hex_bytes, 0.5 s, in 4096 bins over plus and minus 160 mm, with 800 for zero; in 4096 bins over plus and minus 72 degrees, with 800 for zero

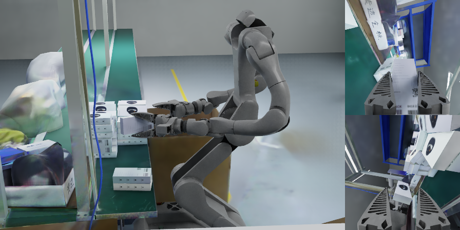R -96 695 1897, -81 -5 -59, -14 98 12, 100. L -184 694 1764, -96 8 29, -3 -98 17, 94. Camera 896, 0 34 94, 100 0 0

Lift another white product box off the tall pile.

9308B86E774187960627CA626F07719127529C98E8
